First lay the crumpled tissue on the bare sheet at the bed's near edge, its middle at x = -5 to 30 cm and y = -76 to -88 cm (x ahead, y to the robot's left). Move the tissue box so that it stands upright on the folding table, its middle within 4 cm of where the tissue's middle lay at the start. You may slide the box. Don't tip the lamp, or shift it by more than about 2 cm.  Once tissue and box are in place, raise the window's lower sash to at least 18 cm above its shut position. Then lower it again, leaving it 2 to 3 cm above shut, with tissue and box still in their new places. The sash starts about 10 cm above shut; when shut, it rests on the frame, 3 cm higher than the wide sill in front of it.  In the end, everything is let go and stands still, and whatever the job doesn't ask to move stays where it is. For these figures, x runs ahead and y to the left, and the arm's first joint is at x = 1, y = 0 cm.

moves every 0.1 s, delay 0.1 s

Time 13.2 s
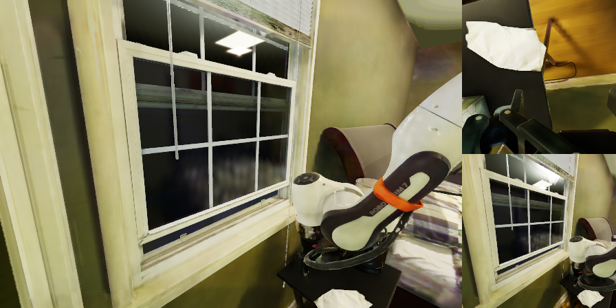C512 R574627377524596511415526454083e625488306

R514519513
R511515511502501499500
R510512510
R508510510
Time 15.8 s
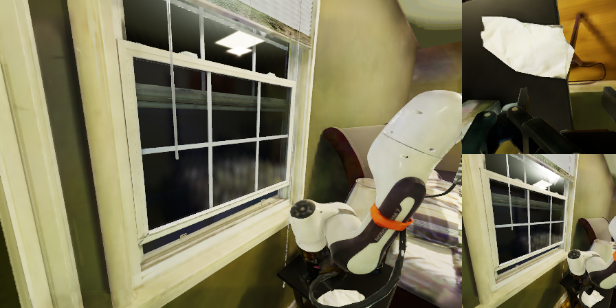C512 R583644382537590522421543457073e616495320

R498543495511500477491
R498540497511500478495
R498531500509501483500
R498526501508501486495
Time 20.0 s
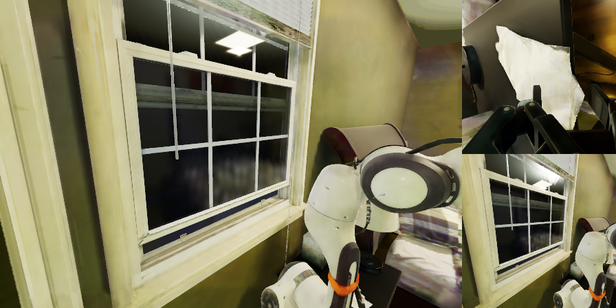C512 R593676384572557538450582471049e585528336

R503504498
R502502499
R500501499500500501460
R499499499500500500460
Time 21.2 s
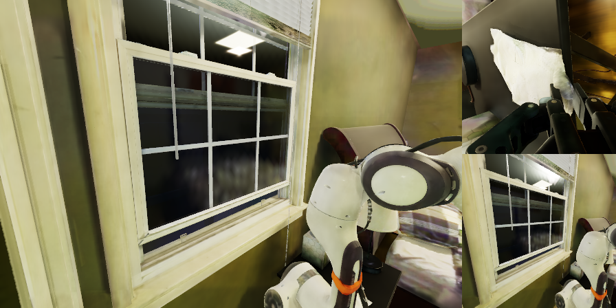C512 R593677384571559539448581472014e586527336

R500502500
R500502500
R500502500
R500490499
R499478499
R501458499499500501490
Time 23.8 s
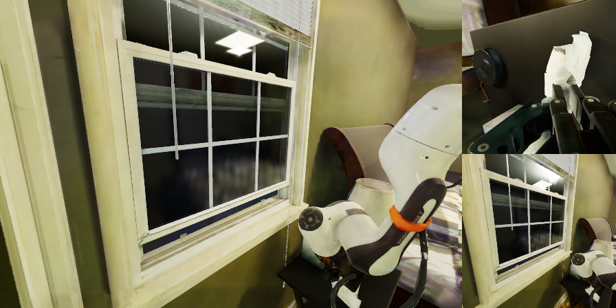C512 R603636386554579529431561461009e620491315

hold
hold
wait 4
R514499504498497499491
R527497508495493499491
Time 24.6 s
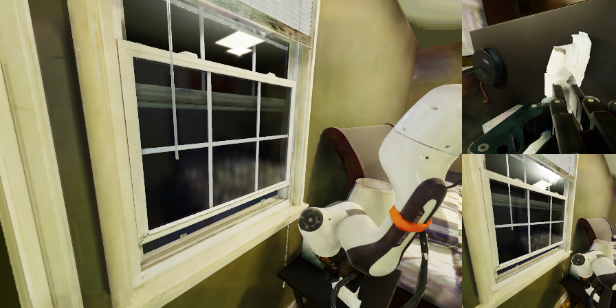C512 R603636385554579529431561461009e620491315

R539495513492489498491
R546493517492486499491
R548492517491484499491
R535493512494487499491
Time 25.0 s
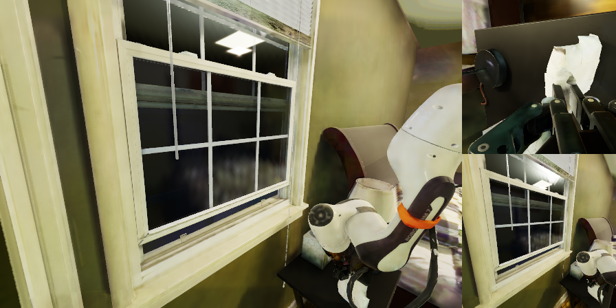C512 R613636388553580527436559451009e624490314

R535493509494487499491
R536493508493486499491
R542493508492484498491
R548493506493488500491
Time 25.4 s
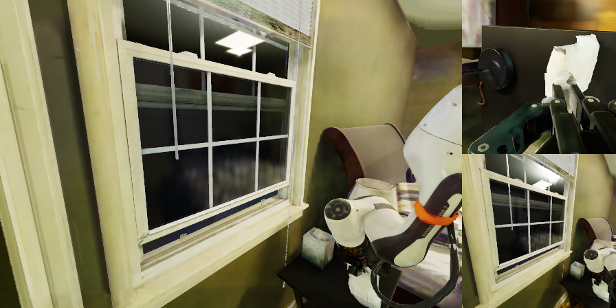C512 R625635391551581527444556439009e629489312

R550493502496491502491
R550493499497494503491
R536494498499496503491
R536494496499497503491
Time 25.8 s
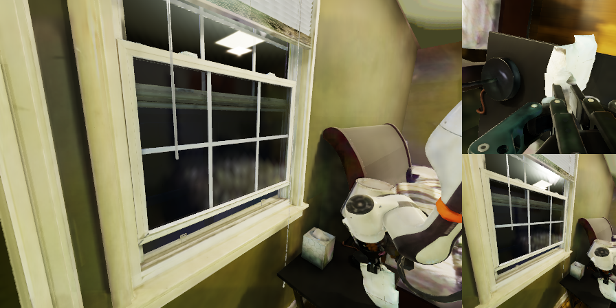C512 R639634391549584525447551432009e635487310

R537495496499497503491
R544495495499497503491
R536495496500497503491
R538495500500497503491
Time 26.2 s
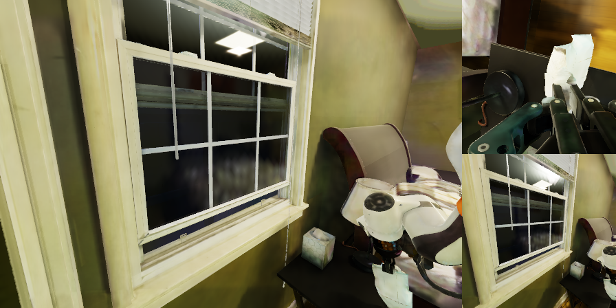C512 R650634390546586524446548431009e640487307

R540495504499497503491
R546495508499498504491
R537496507499498503491
R538496515499498502491
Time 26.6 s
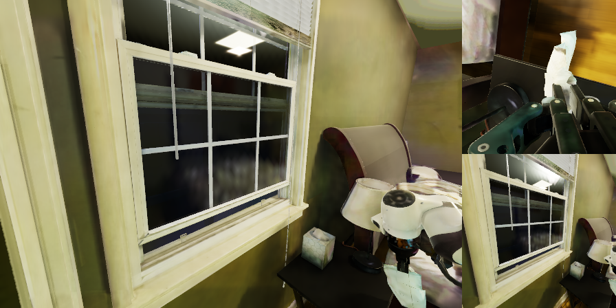C512 R661633389542588522444544430009e643486305

R539496522499497502491
R544497528499497503491
R537500524499498502491
R538503525498499502491
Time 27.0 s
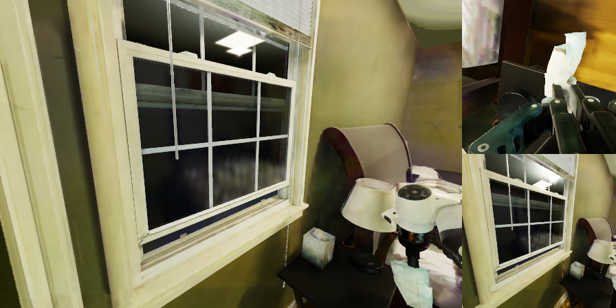C512 R671631392538590522443542429009e646487306

R539505528497499503491
R543505532496499503491
R537506527497498502491
R539507528497498501491
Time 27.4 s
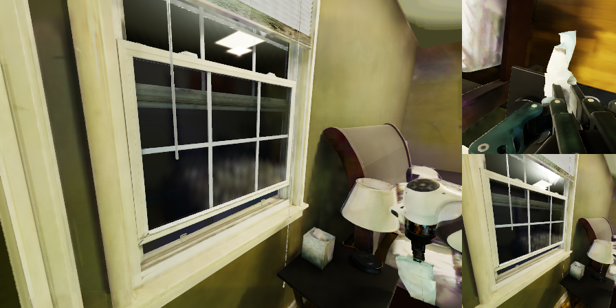C512 R680630398534592520441538429009e647488311

R540507528497498502491
R545506532497498503491
R536506527498498502491
R537507528498498501491
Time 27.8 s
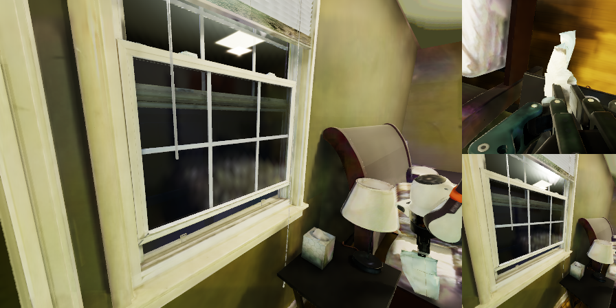C512 R690630404531594518439533428009e647490317

R537509529497498502491
R542509533497498503491
R534509527497498502491
R536510527496498502491
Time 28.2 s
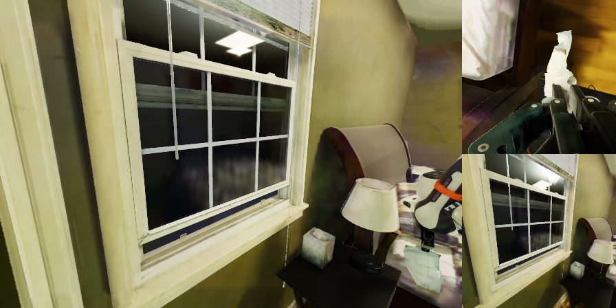C512 R700630410527595517439531427009e650492322

R536511528495499503491
R540510532495499504491
R533510527496499503491
R534511528496499502491
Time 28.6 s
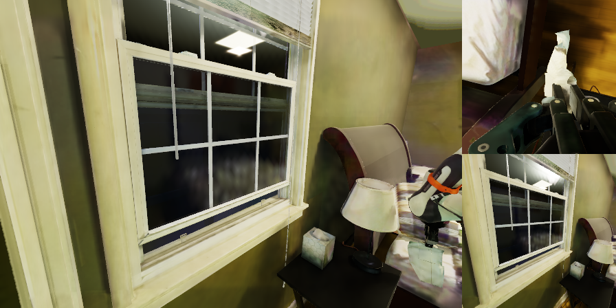C512 R710630416525596516438528426009e654495328

R535513529497499501491
R539513533497499501491
R531513527497499501491
R533514529499499499491
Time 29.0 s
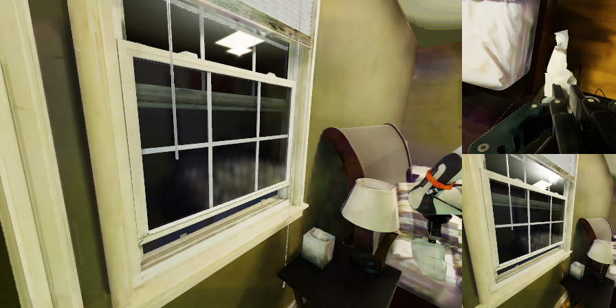C512 R720629423524596515439527426009e658499333

R535515531501499496491
R539515534502500494491
R533515528502499495491
R536515529502499494491
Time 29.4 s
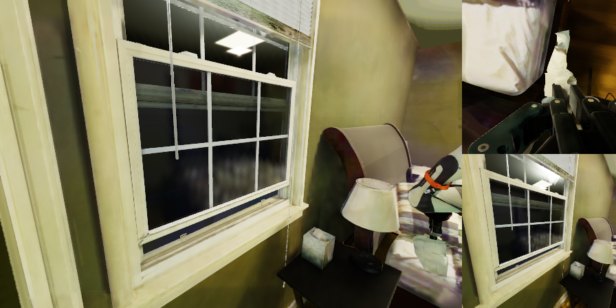C512 R729630429527595516439530426009e661503338

R540515531503499492491
R545515534504499491491
R537515528503499492491
R537517530503500492491
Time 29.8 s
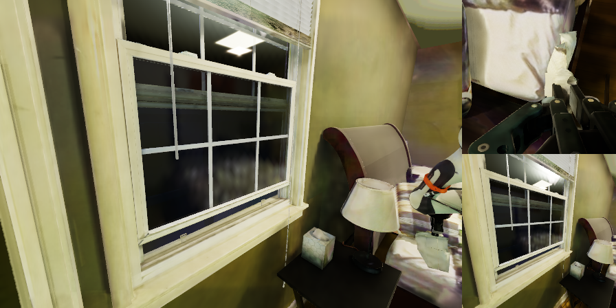C512 R738630436533592520442537427009e664509343

R538517532503500492491
R543516536504500491491
R535516530503500492491
R536517531503501492491
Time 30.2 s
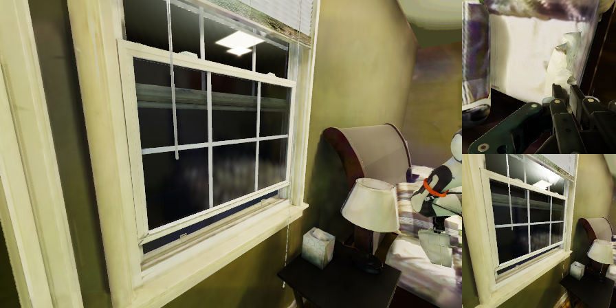C512 R748631443539589523445543428009e666515348

R538518533504501492491
R542518536505501491491
R534518530504500492491
R535521531504500491491
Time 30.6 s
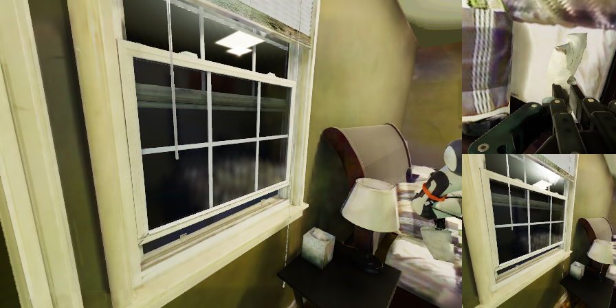C512 R757631450545585527448550430009e669522352

R537523532505500491491
R541524536505501490491
R532524529504501492491
R522537523503500494491
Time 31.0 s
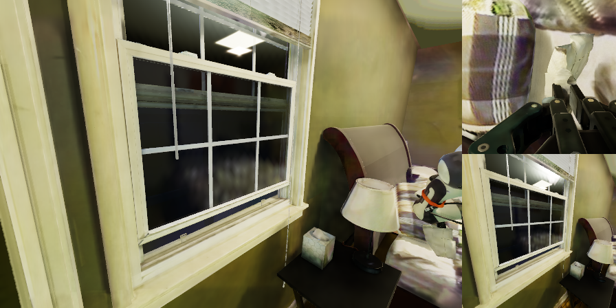C512 R767633456552580530452556433009e671531357

R514549518502500496491
R509551514502500497491
R503556509
R498558504
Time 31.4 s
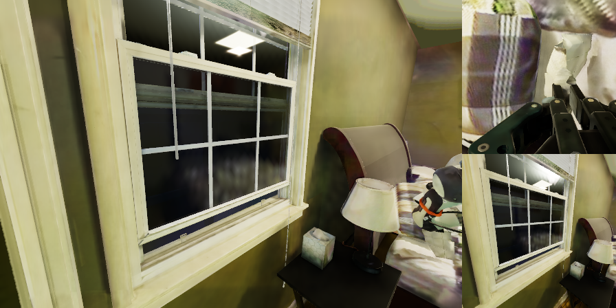C512 R770641460554578531454559434009e673541360

R495553501
R490553497500500500491
R486553494499500501491
R488546494
